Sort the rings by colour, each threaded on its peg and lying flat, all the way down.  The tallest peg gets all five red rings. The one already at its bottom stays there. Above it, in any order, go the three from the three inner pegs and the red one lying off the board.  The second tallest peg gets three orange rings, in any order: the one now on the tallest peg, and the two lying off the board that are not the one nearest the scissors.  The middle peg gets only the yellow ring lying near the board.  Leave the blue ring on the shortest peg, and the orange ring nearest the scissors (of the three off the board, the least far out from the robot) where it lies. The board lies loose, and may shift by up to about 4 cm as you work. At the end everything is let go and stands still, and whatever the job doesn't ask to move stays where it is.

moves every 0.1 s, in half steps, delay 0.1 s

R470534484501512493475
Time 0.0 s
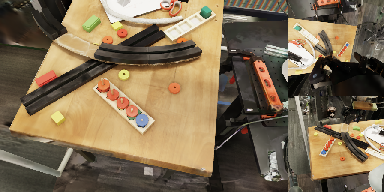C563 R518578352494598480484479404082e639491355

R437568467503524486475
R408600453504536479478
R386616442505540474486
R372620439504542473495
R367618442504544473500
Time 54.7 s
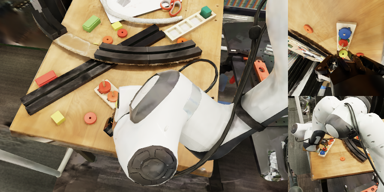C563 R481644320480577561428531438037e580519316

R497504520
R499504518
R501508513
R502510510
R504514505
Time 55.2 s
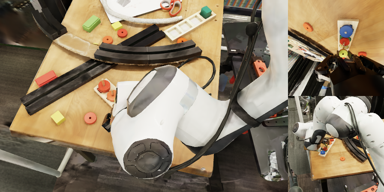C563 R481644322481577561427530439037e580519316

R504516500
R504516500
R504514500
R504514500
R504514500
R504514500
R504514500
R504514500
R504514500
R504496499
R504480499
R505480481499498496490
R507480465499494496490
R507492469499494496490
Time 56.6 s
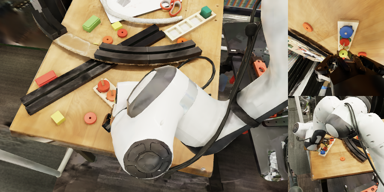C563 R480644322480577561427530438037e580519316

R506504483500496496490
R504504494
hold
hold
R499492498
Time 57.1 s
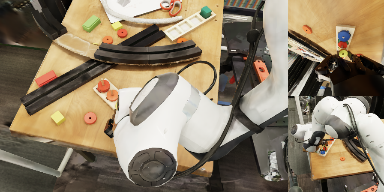C563 R481645319480577561429531437037e580519315

R497490499
R500492500
R503494501
R504496500
R506496500
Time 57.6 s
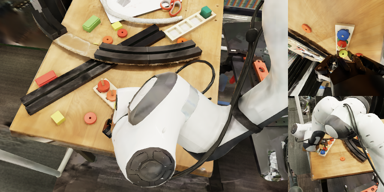C563 R480645319479577560429531437037e580520315

R506496500
R506496500
R506496500
R504496500
R504498500
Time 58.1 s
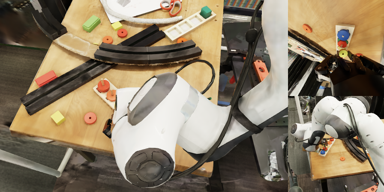C563 R481645319480577561429532437037e579520316

hold
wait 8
R500500506
R497498510
R496498517498502501490
R494498522
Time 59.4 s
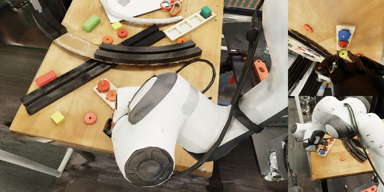C563 R481645320481577561429532437037e580519316

R494498524498504501490
R494498522
R494500517
R495502515
R496506510
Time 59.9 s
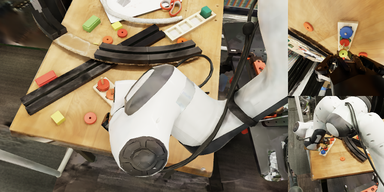C563 R480644323482577561428532439037e579519317

R497510508
R497512503
R497516499
R497516499
R497516499
R497516499
R497516499
R497516499
R497516499
R497514499
R498514501
R499498498
R499480498
R501482482500496500490
R506482467500494500490
R504494473
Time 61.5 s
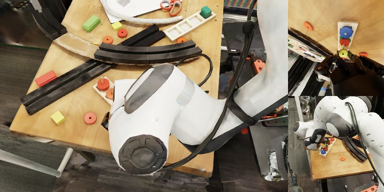C563 R480644323482577561428532438037e579519317

R503504486
R499504496
R494502502
R490498502
R489496500
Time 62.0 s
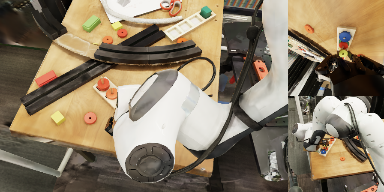C563 R482645321482578560429533437037e580519316

R488496498
R489496500
R489494500
R490494502
R491496499
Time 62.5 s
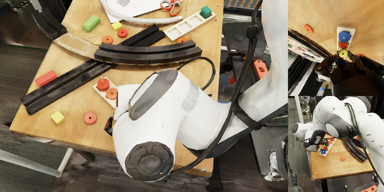C563 R482645321481578560429532437037e580519316

R493496499
R495498498
hold
hold
hold
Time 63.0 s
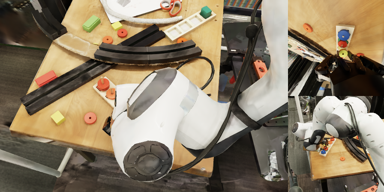C563 R481645320481578560429531437037e580519316

hold
R499500507
R498500512
R497500519502502499490
R496498521502504499490
R496498523
R496498523500504500490
R498500516
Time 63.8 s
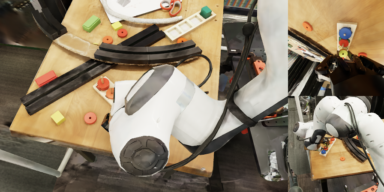C563 R480645323482577561428531438037e579519317

R500502515
R501502513
R502506510
R503510507
R503512503
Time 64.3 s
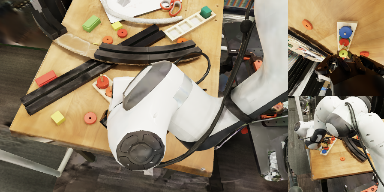C563 R479644325482577561427531439037e579519317

R506516498
R506516498
R504516499
R504516499
R506516498
R506514498
R506514498
R504512499
R504510499
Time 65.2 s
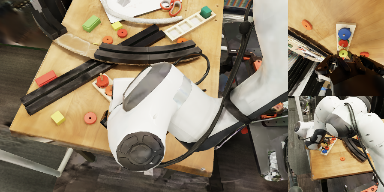C563 R479645325482577561427532439037e578520317

R504508499
R504504499
R504502499
hold
hold
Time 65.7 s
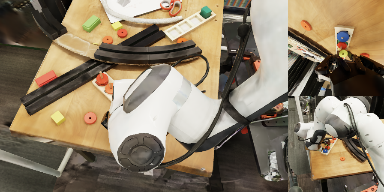C563 R479646325482577561428532439037e578520317

R504498499
R504498499
hold
R504498499
R504498499
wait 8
R503498503
R501498504
R501498504
hold
hold
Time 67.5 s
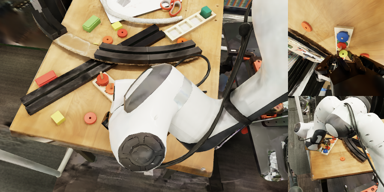C563 R480646325483578561427532439037e578520317

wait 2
R496488501501496497490
R496480500501494497490
R496480500501494497490
R496484501502494495490
R499488503503494497490
R499492503503496497490
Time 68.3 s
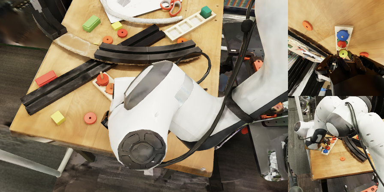C563 R480645325482578560428531438037e579519318

R499494503503496497490
R499494503503496497490
R499494503
R499494503
R499496503
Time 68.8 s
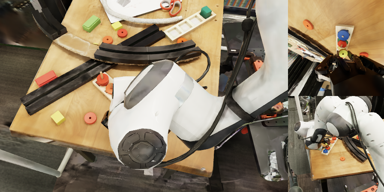C563 R480644325482578560429532437037e579519318

R499496503
R499498503
hold
hold
hold
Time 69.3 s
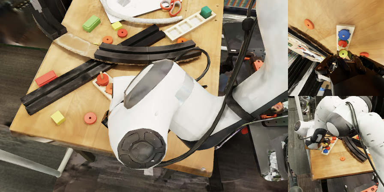C563 R480644325483578560430533437037e579519318

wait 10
R499502507
R498502512
R499502518500504500490
R498502522
R496502523
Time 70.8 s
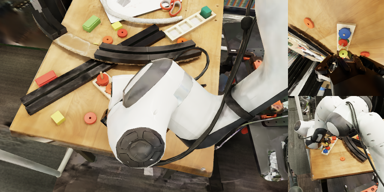C563 R480644326483577561429533438037e579519318

R496502523500504500490
R497502520
R498502516
R498506512
R499508507
